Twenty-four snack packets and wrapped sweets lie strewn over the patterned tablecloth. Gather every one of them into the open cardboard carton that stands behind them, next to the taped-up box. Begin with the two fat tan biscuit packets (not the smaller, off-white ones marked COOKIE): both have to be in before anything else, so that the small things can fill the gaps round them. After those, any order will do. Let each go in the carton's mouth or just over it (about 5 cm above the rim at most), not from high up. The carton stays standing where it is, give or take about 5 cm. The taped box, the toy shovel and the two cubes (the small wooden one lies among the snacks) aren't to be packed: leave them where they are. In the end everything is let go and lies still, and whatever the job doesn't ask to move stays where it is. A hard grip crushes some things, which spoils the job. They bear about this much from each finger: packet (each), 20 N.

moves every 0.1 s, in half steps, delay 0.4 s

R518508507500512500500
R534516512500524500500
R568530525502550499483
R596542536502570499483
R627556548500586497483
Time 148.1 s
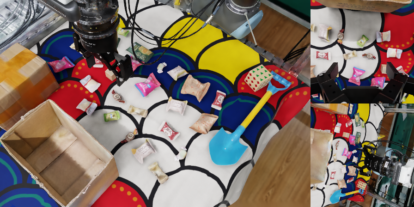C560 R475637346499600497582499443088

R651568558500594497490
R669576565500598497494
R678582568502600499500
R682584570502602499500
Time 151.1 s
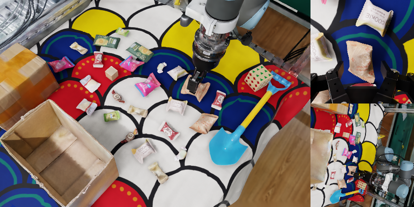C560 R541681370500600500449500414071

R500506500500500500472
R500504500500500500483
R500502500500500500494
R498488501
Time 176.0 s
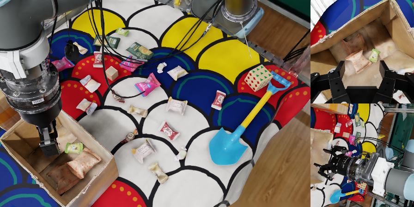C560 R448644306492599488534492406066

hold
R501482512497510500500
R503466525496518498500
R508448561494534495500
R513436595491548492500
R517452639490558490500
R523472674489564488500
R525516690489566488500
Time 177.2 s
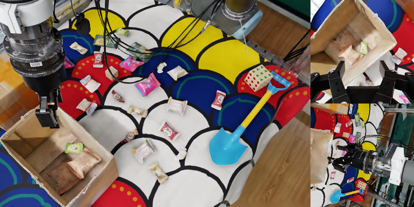C560 R450637325493599486506486401066

R512666571489570485500
R509642543491560487500
R506618525492550489500
R505580514494534492500
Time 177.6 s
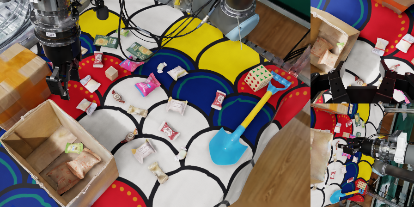C560 R452650345494598484476483404066

R503550508496520495500
R504528505498510497500
R502514503
R501508502
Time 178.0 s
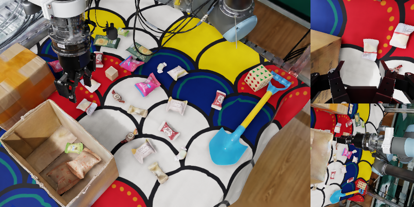C560 R453668350495598481452481414066

R501504502
hold
hold
hold
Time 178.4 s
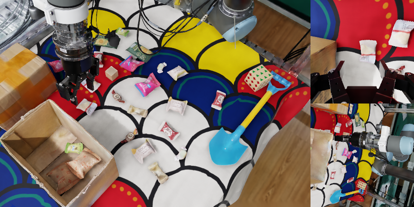C560 R453670350495598481449481416066

hold
hold
R500518500510500497500
R498540501519500496500
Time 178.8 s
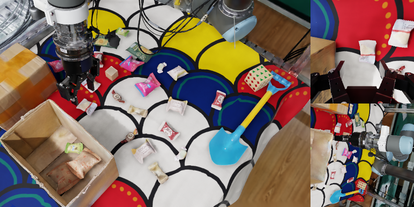C560 R453671350495598481449481416066

R500566503531500492500
R500586503540500490500
R500588503534500492500
R501582502525500494500
R501564502515500497500
R500546500509500498500
R499528498504500499480
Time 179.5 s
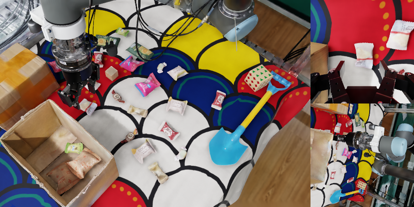C560 R453680351499600495449495414066

R500518500502500499480
R500510500500500500474
R500506500500500500474
R500504500500500500486
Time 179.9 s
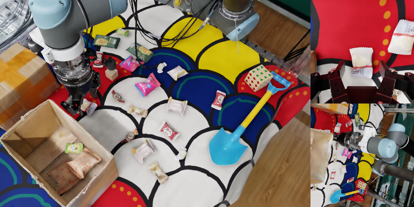C560 R453686351500600500449500414066

R500502500500500500495
hold
hold
hold
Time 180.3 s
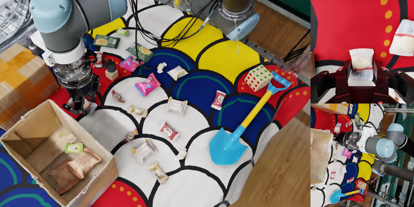C560 R453687351500600500449500414042

hold
R500488500
R500476500
R500442500
R498410497
R496364495
R498330494497500502500
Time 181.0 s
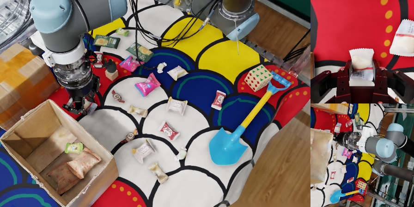C560 R454687351500600500449500414041

R496306488495500504500
R496290481492500506500
R490292455492500506500
R483298433492500509500
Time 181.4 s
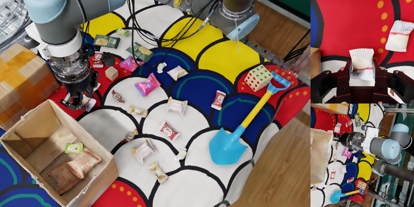C560 R453676351500600500449500414041

R475330392492500509500
R466364359492500509500
R459416332490500507500
R456456314490500507500
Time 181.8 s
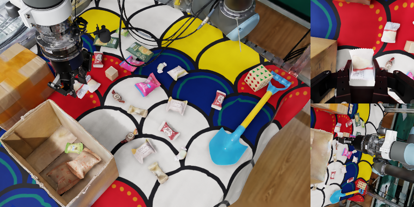C560 R452649346498600497449496414041

R460500331490500507500
R466532352490500507500
R475544392492500506500
R480546423492500506500
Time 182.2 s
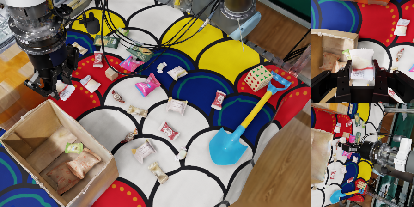C560 R447637330495600494449492415041

R489538451495500504515
R494530472497500502515
R499522486498500501515
R500512493498500501515
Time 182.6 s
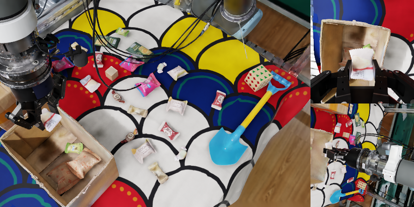C560 R443641313492599490449487415041

R499506496
hold
hold
hold
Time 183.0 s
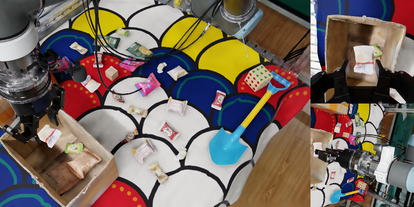C560 R443644311491599489449486415056

hold
hold
hold
hold
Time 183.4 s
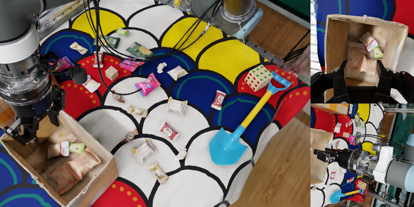C560 R442645310491599489449486415056

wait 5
R507482510500504500500
R514464519499506498500
R534444550499512498489
R551430577496518498489
R576442618495522496489
R597460649495526496490
R614478672493528498500
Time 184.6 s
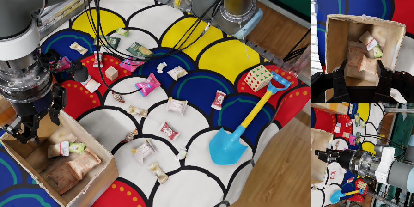C560 R444642311491599488448485416056

R623490685493528498500
R626514688493528498500
R626532688493528498500
R607584660492528496500
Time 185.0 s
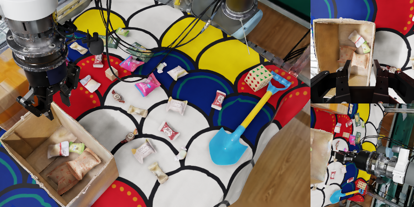C560 R453635326491599487440484422045

R587632629494528495500
R561658589494528495500
R539670556494528495500
R522648533495524496500
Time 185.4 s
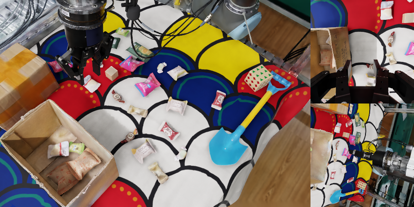C560 R468636349491598485431483430045

R514624519495520496500
R508586511496514498500
R505554506497508500500
R502530503
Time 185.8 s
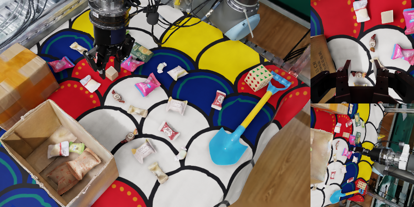C560 R475655359491598484423483439045

R500516503
R498508501
R498504501
hold
